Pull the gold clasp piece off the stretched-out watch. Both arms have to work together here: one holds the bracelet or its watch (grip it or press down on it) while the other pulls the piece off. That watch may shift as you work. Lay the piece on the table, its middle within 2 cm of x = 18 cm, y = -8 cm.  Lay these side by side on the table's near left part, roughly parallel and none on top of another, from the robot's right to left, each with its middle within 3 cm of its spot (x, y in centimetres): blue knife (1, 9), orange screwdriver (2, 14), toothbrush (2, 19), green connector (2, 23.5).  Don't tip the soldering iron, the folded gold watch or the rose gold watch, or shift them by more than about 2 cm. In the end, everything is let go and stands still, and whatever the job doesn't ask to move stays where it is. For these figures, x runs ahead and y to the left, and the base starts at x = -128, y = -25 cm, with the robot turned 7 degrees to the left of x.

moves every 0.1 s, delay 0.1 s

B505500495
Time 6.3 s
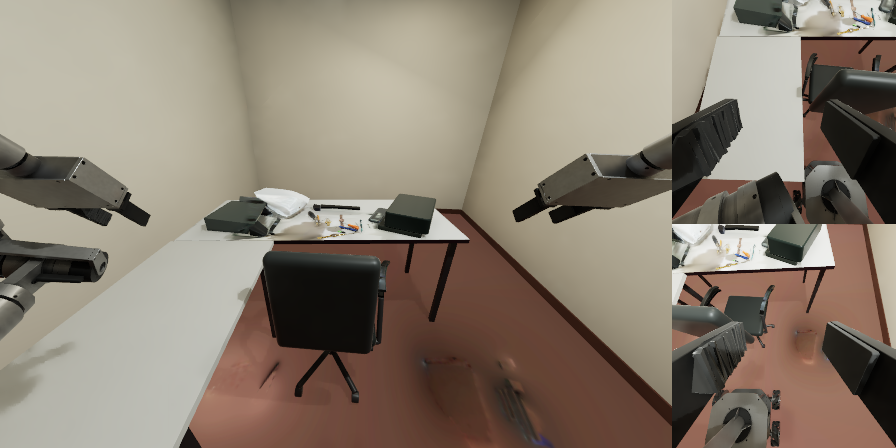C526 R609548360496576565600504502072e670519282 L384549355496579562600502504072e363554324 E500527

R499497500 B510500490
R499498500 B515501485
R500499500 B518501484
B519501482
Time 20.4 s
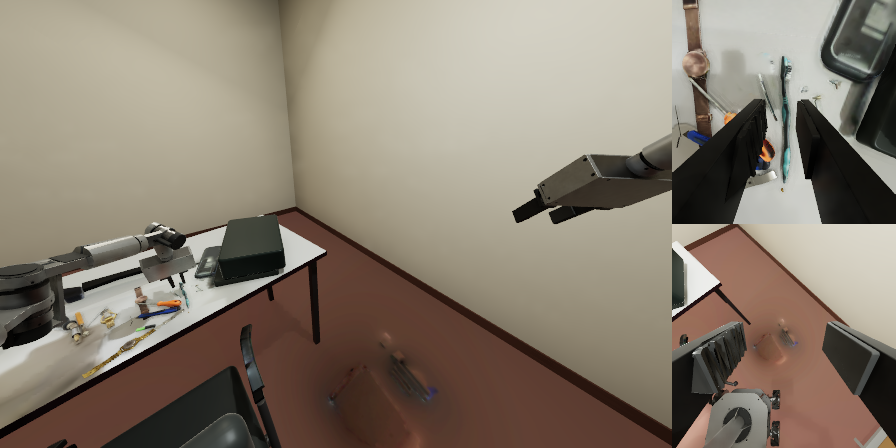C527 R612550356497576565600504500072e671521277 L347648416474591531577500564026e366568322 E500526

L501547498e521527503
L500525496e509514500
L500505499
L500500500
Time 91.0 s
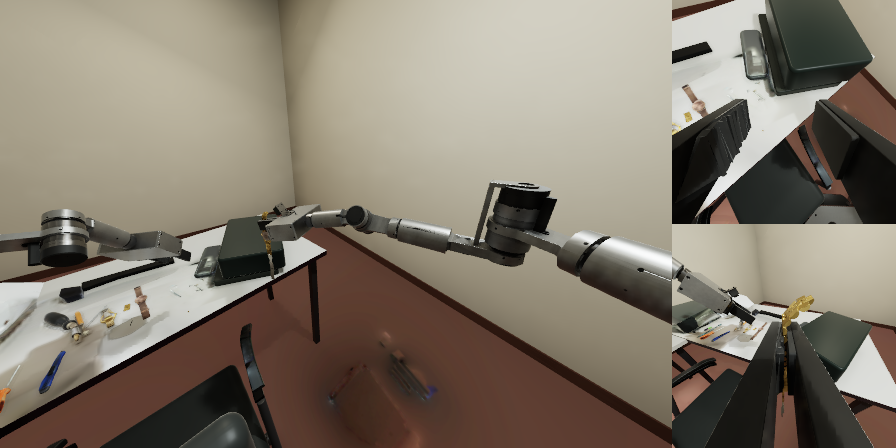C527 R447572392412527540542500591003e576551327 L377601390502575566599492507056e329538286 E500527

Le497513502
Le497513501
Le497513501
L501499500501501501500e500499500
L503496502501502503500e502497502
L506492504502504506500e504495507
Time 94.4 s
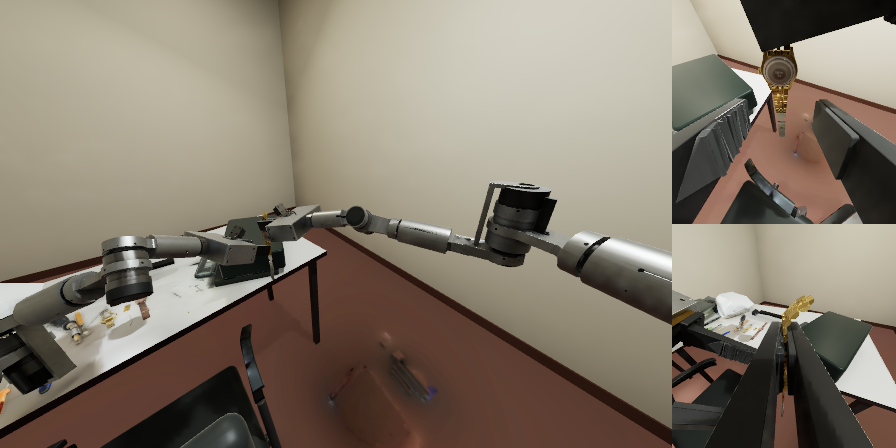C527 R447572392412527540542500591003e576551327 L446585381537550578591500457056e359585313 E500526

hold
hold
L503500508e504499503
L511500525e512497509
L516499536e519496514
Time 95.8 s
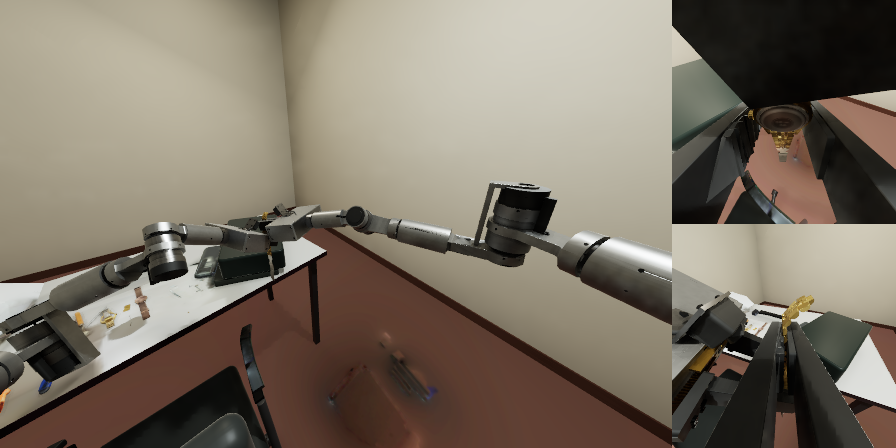C527 R446572392412527540542500591003e576551327 L451586394536551578591499458037e365584317 E500526

L500500500500500500463
L500499500500500500463
hold
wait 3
R500500500500500500514
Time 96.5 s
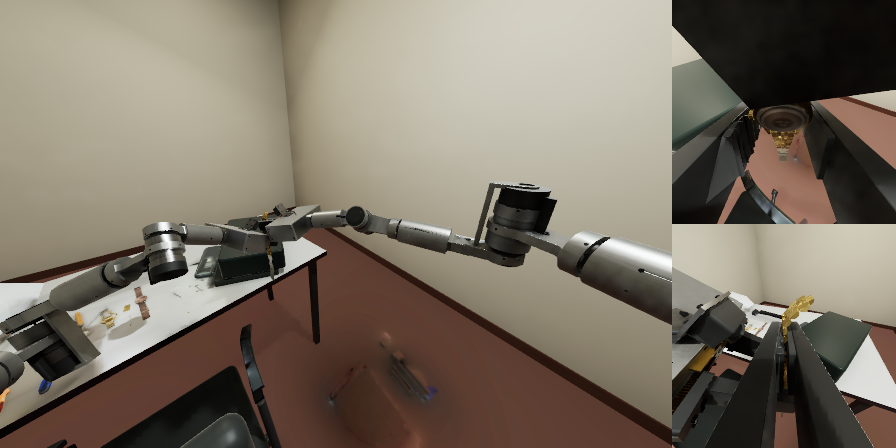C527 R447572392412527540542500591003e576551327 L451586394536551578591499458037e365584317 E500526

R500500500500500500512
hold
hold
hold
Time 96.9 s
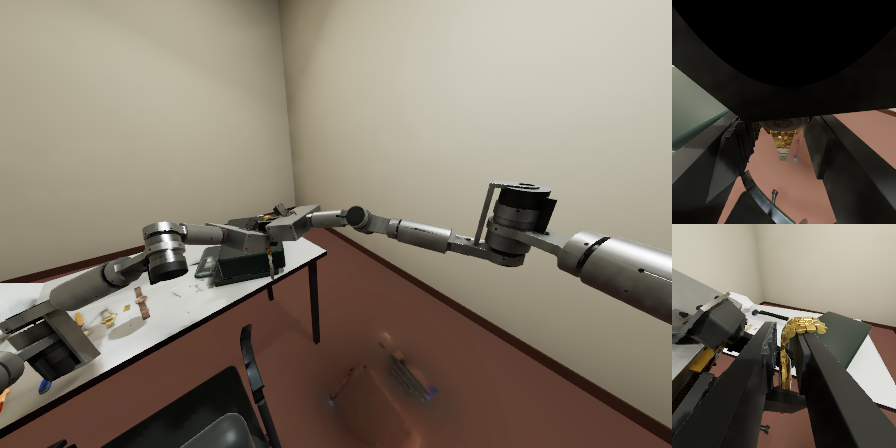C527 R447572392412526541542500591015e576550328 L451586394536551578591500458037e365584317 E500526

hold
R505496498
R510494496
R511492495
R511492495
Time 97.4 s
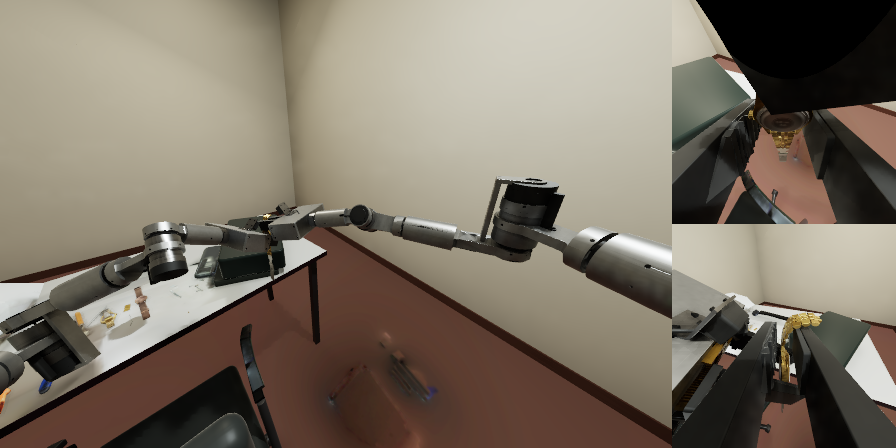C527 R450570390412526541542501591015e580547328 L451586394536551578591500458037e365584317 E500526

R511492495
R509494496
R522485490500500500516
R537474483500500500516
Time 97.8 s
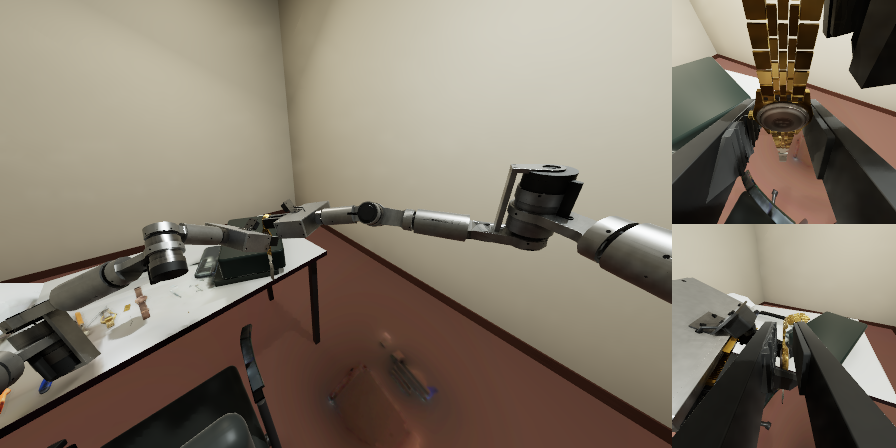C527 R455567387412527540542502591027e587541329 L451586394536551578591500458037e365584317 E500526

R525481491
R507494499
hold
hold
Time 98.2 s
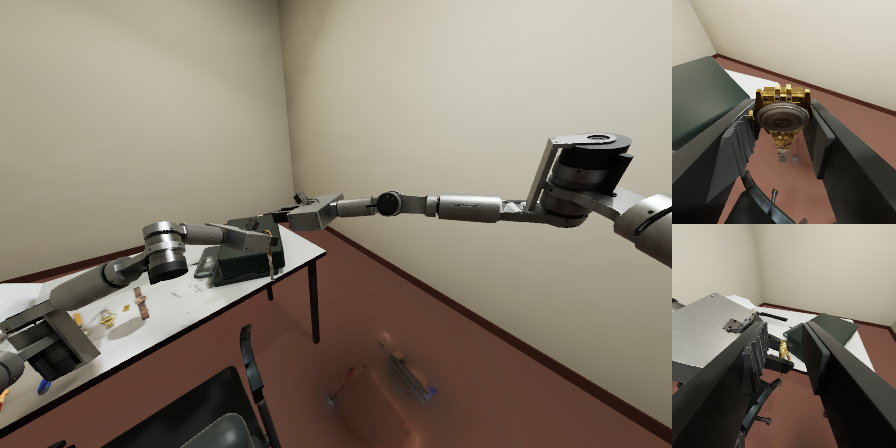C527 R462561386413526541543500590031e594532329 L451586394536551578591500458037e365584317 E500526

hold
hold
hold
hold
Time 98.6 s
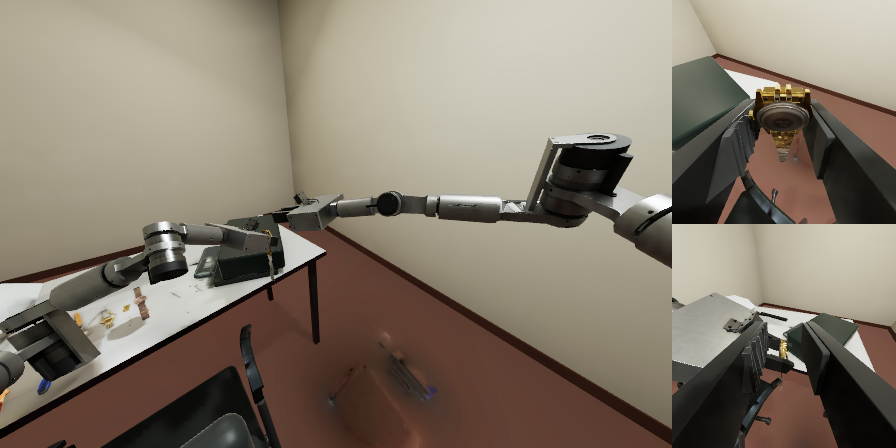C527 R462561386413526541543500590031e594532329 L451586394536551578591500458037e365584317 E500526

L497501501499499500490e499500500
L489503506497495497490e499500499
L478506512493489493490e497499499
L467510517490484491490e496498499
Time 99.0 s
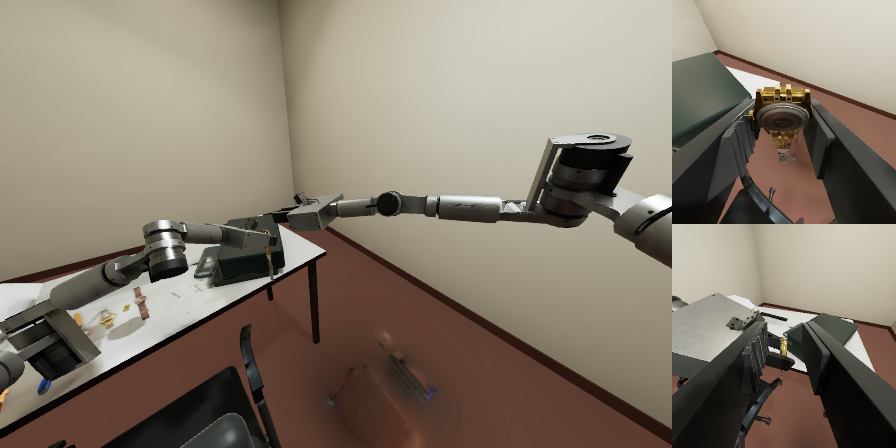C527 R462561386413526541543500590031e594532329 L447587396533553578594493466037e365584317 E500526

L458512520488479488490e495498498
L450515520485475485490e495499498
L443518517483472482490e494499497
L439520514483469480490e492499496
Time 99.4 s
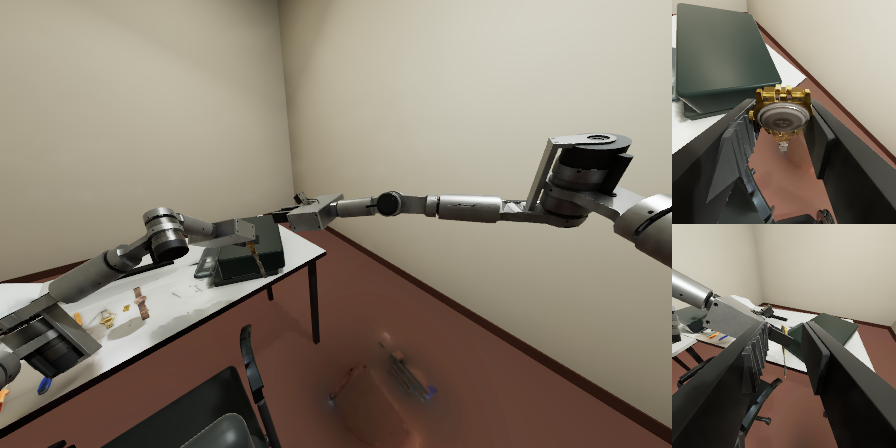C527 R462561386413526541543500590031e594532329 L426594404518565574595468506037e363583316 E500526

L437522509482466479490e492498497
L438525502481464478490e493497497
L440525496481463478490e492498497
L443525490481462478490e492498496
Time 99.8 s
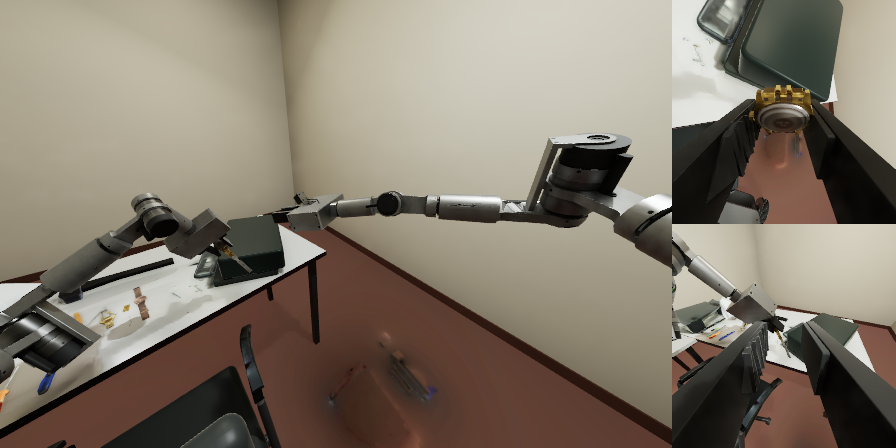C527 R462561386413526541543500590031e594532329 L399605405505581558561452562037e359583314 E500526

L449525485481463477490e492498496
L456524480482464478490e492499495
L463521478482465480490e493499496
L470519476483468482490e494498497
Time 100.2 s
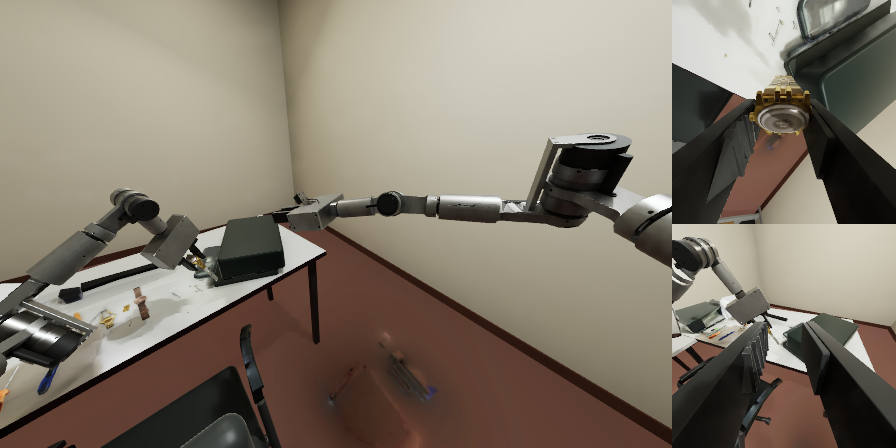C527 R462561386413526541543500590031e594532329 L380616397507593536501464593037e356582313 E500526

L477516476484471483490e494499497
L482513478485474485490e495499497
L487510480487478488490e496498498
L492507484489483490490e497499498
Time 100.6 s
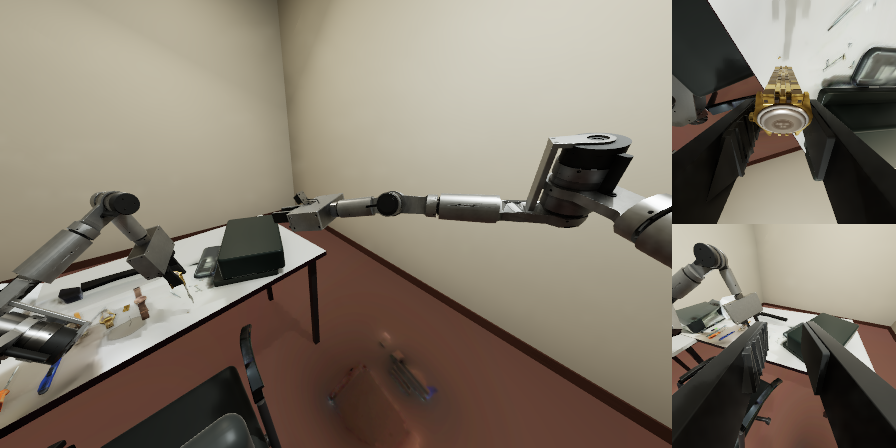C527 R462561386413526541543500590031e594532329 L371622387517597518458490590037e354582312 E500526

L494505488492488493490e498499499
L497502493496493496490e498500499
L499500498499498499490e499500499
hold
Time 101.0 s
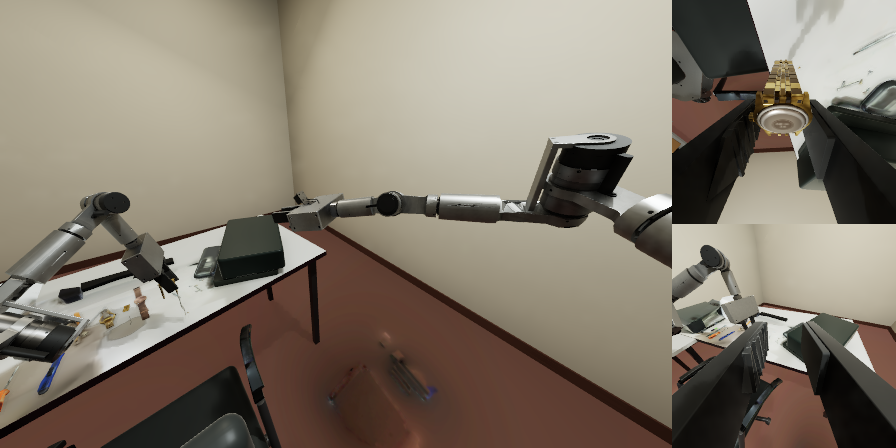C527 R462561386413526541543500590031e594532329 L370623384522597513447500585037e353582311 E500526

hold
hold
hold
hold
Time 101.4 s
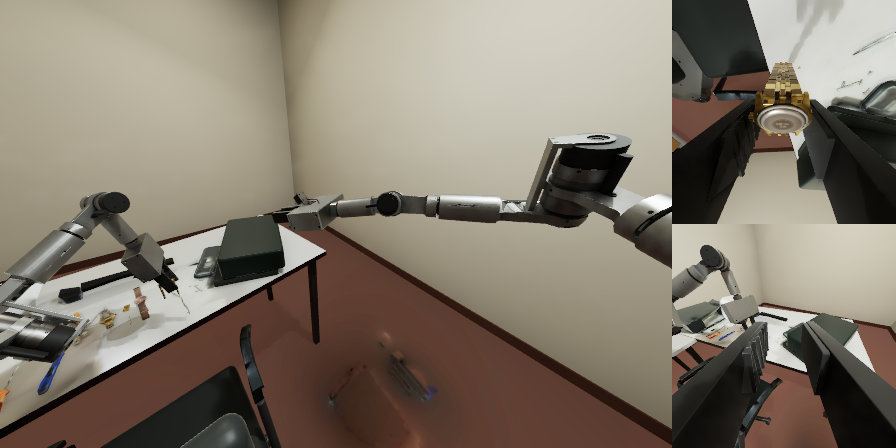C527 R462561386413526541543500590031e594532329 L370623384521597513447500585037e353582311 E500526

hold
hold
hold
L496506497500500499490e498502497
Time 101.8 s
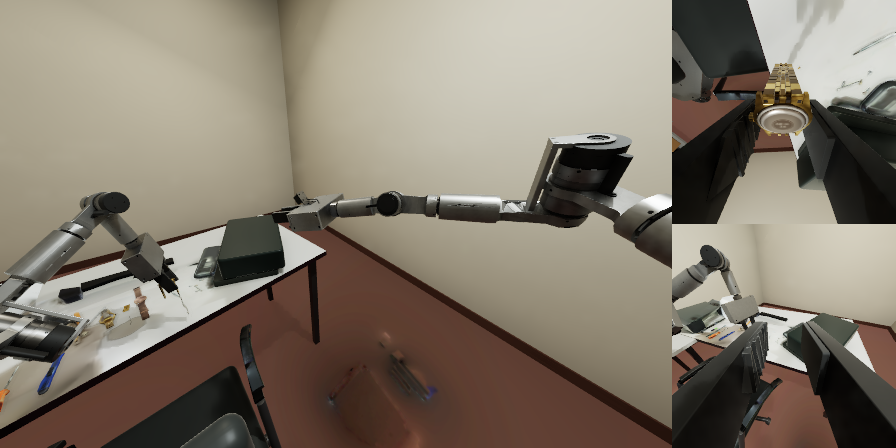C527 R462561386413526541543500590031e594532329 L370623384521597513447500585037e352582310 E500526

L484520492499500498490e491508488
L468538483498501498490e484513478
L453550473498501498490e477516467
L441556464e473516459
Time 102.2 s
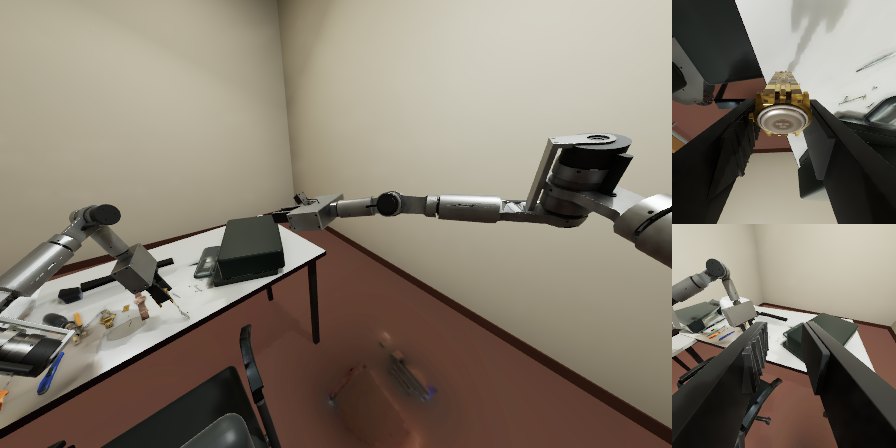C527 R462561386413526541543500590031e594532329 L358637378525596512450502586037e347586302 E500526

L433555457499498499490e473513455
L431548453500498501490e474509454
L436538454500498503490e478504458
L448527461500498503490e483500467
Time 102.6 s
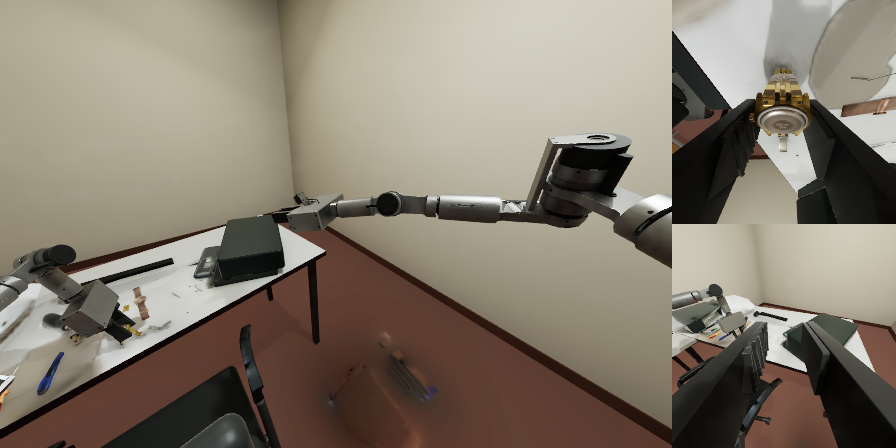C527 R462561385413526541543500591031e594532329 L331657361524596513448501586037e337590286 E500526

L468515475e490499480
L487505489e496499492
L497501498
hold
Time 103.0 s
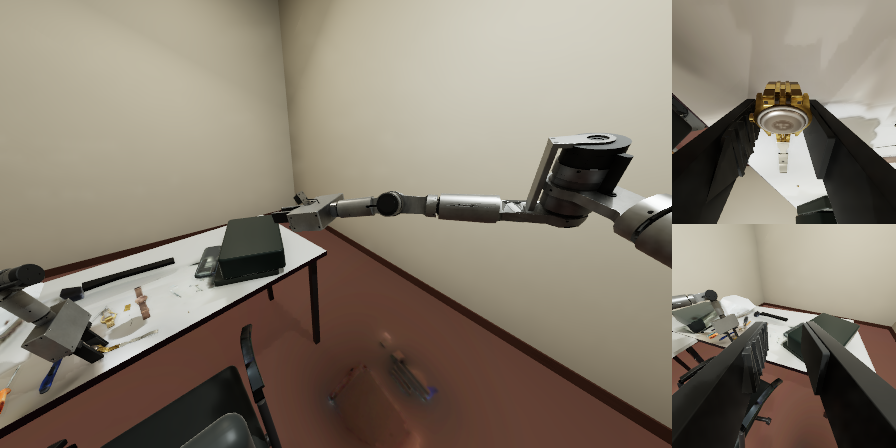C527 R462561386413526541543500590031e594532329 L322662354522597512447501585037e334590280 E500526

hold
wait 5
L500499500500500500514
L500499500500500500513
L500500500500500500508
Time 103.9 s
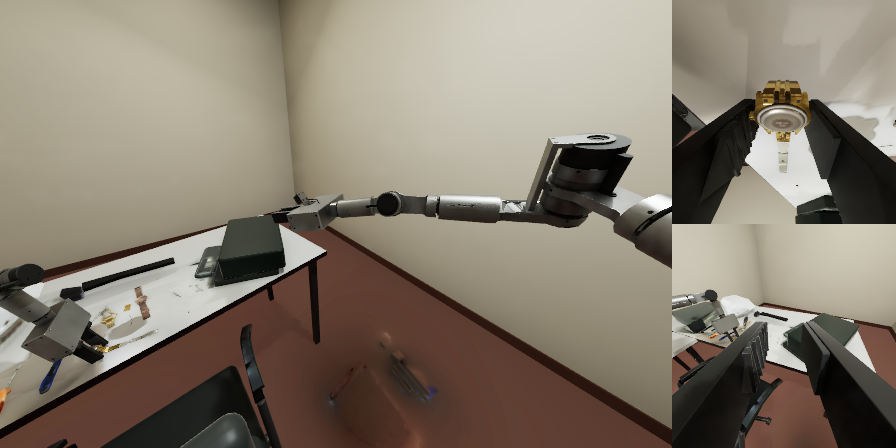C527 R462561386413526541543500590031e594532329 L322662354522597512447501585052e334590280 E500526

hold
hold
hold
hold
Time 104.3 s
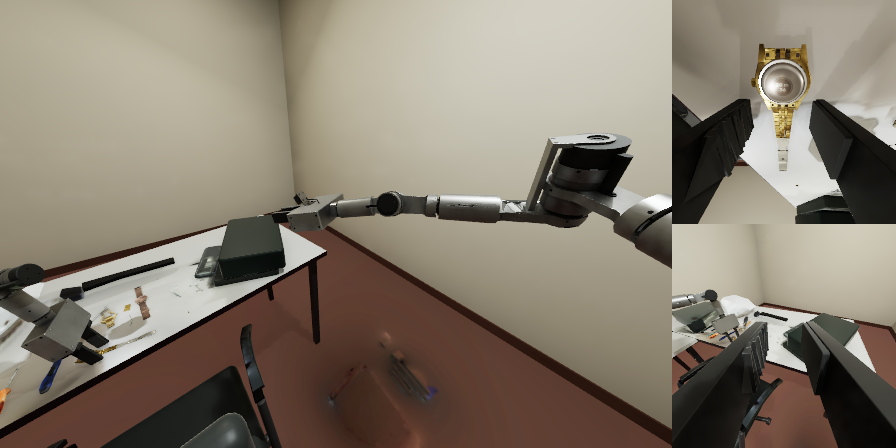C527 R462561386413526541543500590031e594532329 L322662354522597512447501585051e334590280 E500526

L500488500
L500477500
L499464501
L500454501
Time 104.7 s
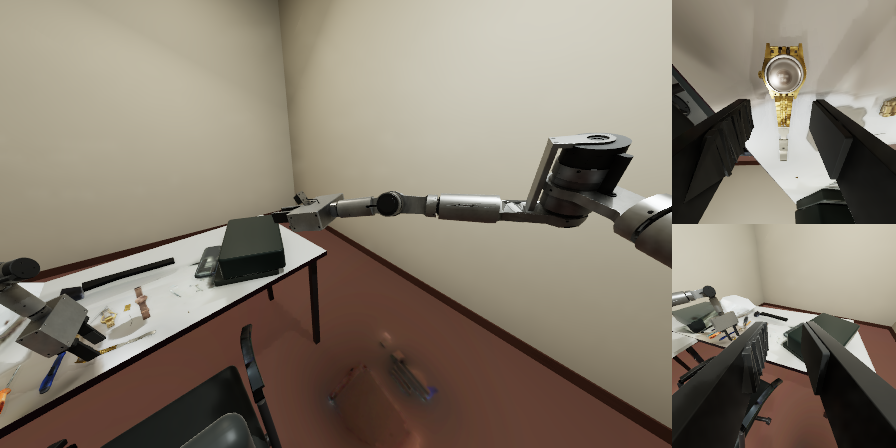C527 R462561386413526541543500590031e594532329 L322653353522597512447502585051e332587280 E500526

L506453506
L513456510
L509475507
L502493503
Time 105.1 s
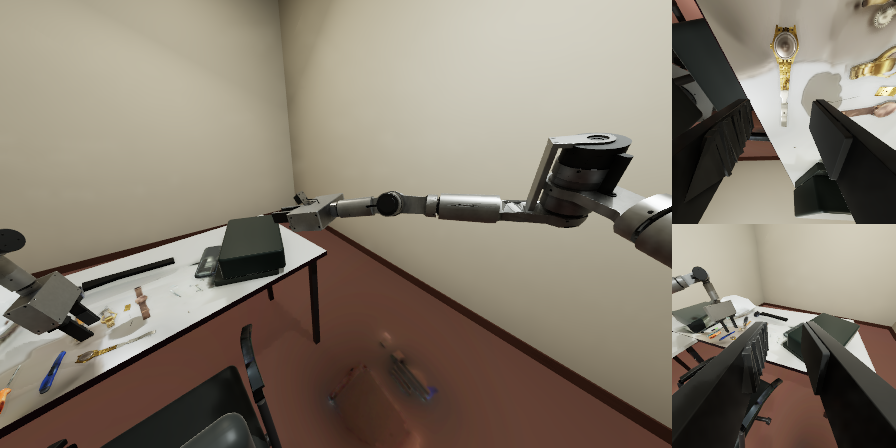C527 R462561386413526541543500590031e594532329 L326636357522597513447500585051e330582282 E500526

hold
hold
hold
hold
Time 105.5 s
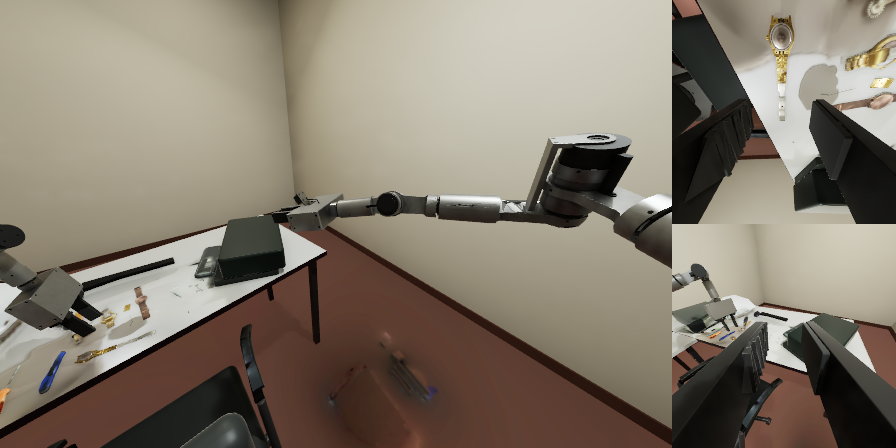C527 R462561386413526541543500590031e594532329 L326636357522597513447500585051e331581282 E500526

hold
hold
hold
hold
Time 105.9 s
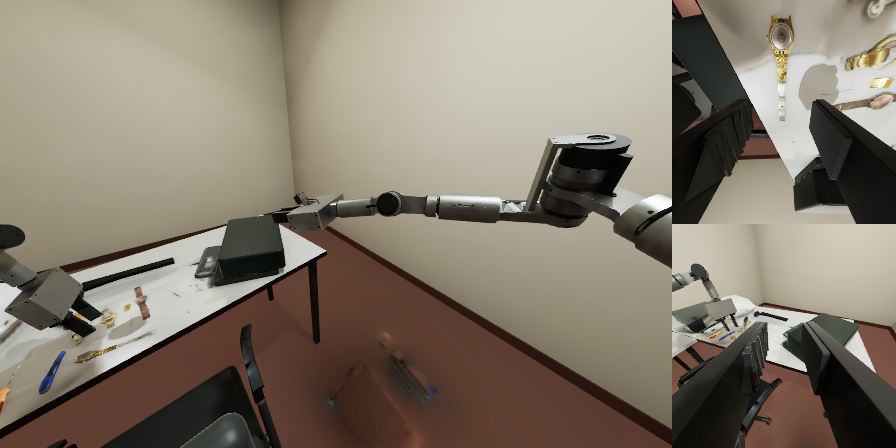C527 R462561386413526541543500590031e594532329 L326636357522597513447500585051e331581282 E500526

hold
hold
hold
hold
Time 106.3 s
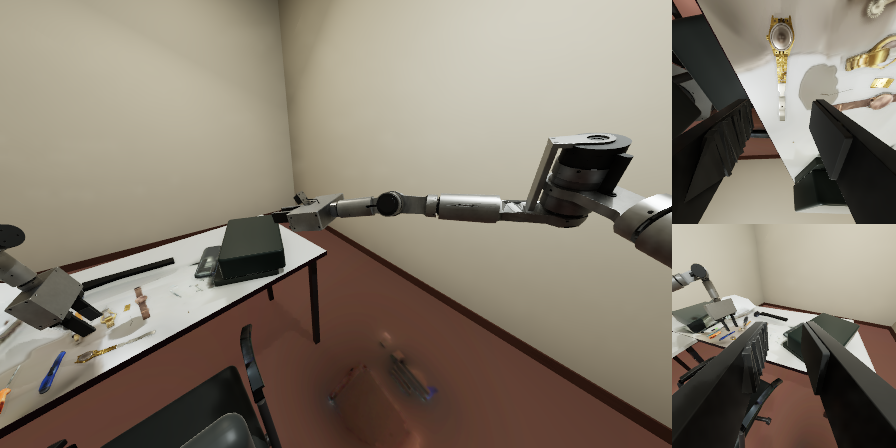C527 R462561386413526541543500590031e594532329 L326636357522597513447500585051e331581282 E500526

done
